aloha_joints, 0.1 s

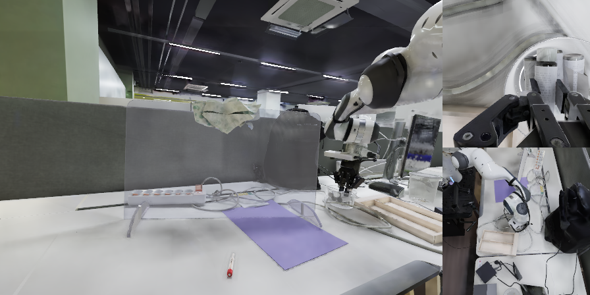R joints -35 69 -18 -53 25 111 43, 554 -505 63, -1 17 -99, 99 -13 -3, 23. Camera 53 327 330, 91 -40 -12, -39 -92 5
[-0.610, 1.196, -0.310, -0.926, 0.442, 1.941, 0.748, 0.26]

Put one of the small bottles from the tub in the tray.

[-0.609, 1.184, -0.301, -0.959, 0.467, 1.974, 0.736, 0.00]
